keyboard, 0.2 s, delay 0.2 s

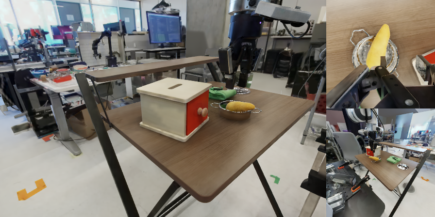R 195 125 461, -4 100 -6, -87 -7 -50, 48. Camera 235, -1 38 92, 100 3 0

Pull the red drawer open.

> a12 f1 s11 i3 q3 j2
